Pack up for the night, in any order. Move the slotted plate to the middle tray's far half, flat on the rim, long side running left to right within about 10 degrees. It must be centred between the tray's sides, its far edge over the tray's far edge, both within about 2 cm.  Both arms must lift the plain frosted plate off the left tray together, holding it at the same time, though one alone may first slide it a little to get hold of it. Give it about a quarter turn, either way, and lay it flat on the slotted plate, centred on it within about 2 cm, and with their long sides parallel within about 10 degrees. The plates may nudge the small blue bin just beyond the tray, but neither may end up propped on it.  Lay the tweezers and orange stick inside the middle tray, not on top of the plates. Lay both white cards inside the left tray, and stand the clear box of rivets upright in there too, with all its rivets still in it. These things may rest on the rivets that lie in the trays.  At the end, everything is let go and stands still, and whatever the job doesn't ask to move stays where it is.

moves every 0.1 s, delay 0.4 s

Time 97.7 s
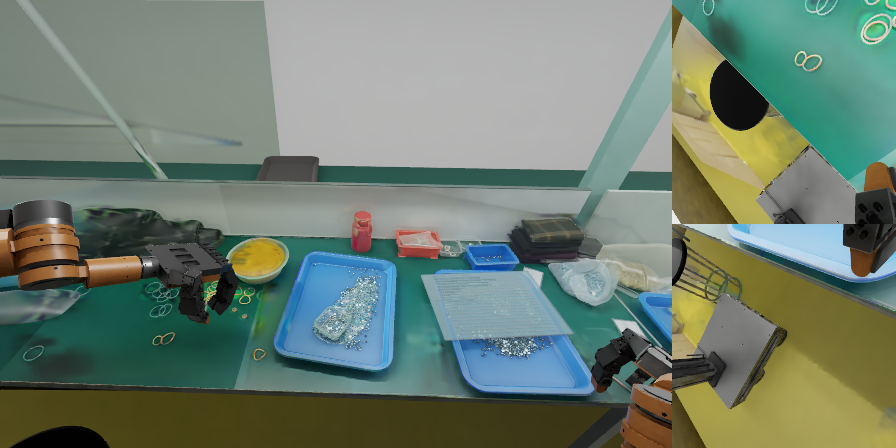C537 R649673335458591504411458520105e666621262 L422654371496592460508540591049e320570320 E500537

hold
hold
R501500499500494500500
R502500498500489500500
R507501496501481499500
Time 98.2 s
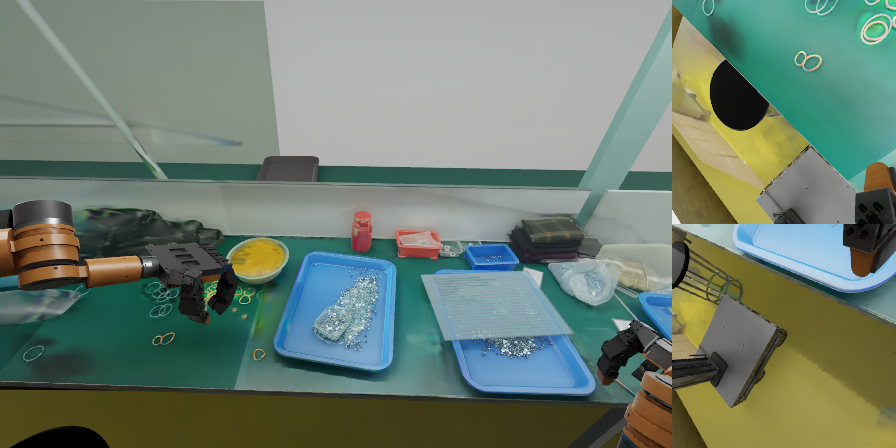C537 R650669336457590505412457520105e667620260 L422654371496592460508540591049e320570320 E500537

R509501496501473499500e547446467
R512502493500469498500e549430473
R512502493500469498500
R514502492500468497500
R514502493500467498500
R515504493500468497500
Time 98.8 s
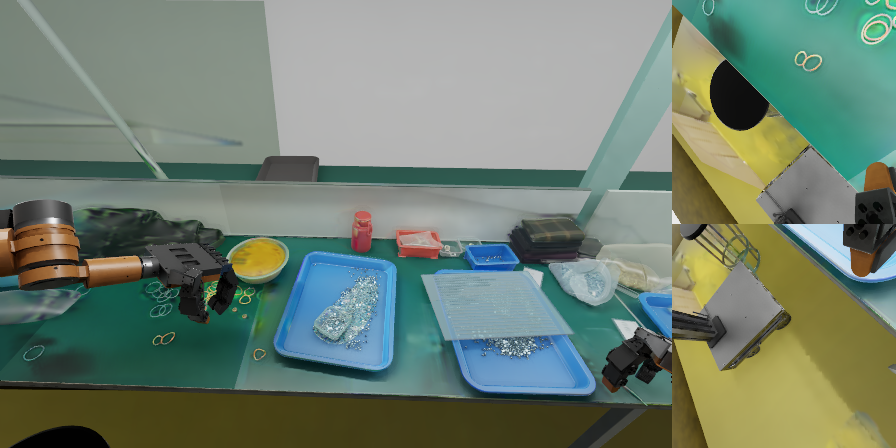C537 R652669336458590489412457480105e684598251 L422654371496592460508540591049e320570320 E500537

R515503495501468497500
R514503495501468497500
R514504496501469496500
R510507498501476497500
R507509500501484498500
